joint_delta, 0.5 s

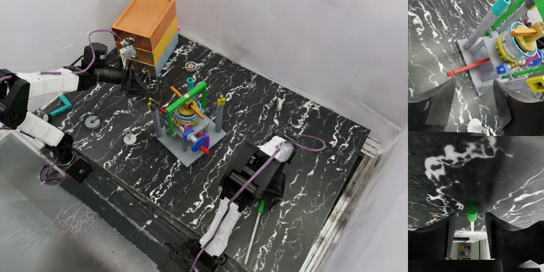R joints -1 119 79 -63 4 -19, 288 -337 19, -22 -8 -97, 31 -95 1, 47. L joints 5 74 36 8 46 -10, 333 204 160, 66 -68 -33, -49 -72 50, 60. Camera -167 -423 1105, 42 31 -85, 60 -80 1

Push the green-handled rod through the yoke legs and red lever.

R499504482520501501457 L500500500500500500499
